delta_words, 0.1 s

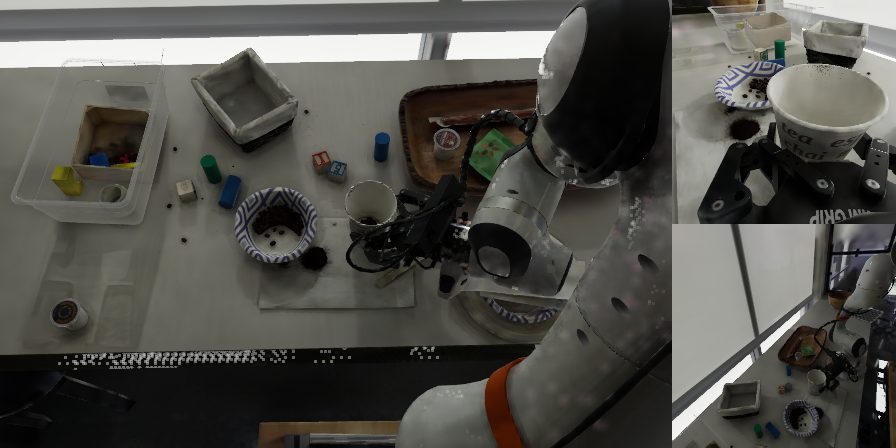R 42 818 436, -81 36 46, 49 1 87, 82. Camera 870, -1 89 46, 100 1 0

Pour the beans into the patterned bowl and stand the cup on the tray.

R right 1 up 3 near 1 tipaway 0 close 1
